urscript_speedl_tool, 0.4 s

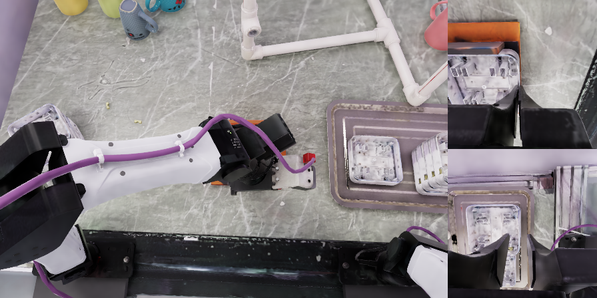R 452 546 140, 66 75 -5, -8 0 -100, 30. L 37 669 166, 36 93 2, -3 3 -100, 2. Camera 706, -2 94 34, 100 2 0

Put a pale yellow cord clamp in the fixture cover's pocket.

speedl(in_tool([0.000, 0.000, 0.000, 0.00, 0.00, 0.00]), a=5) # right
rq_move(164) # right
speedl(in_tool([-0.003, 0.001, -0.002, 0.00, -0.02, -0.02]), a=5) # left
rq_move(165) # left
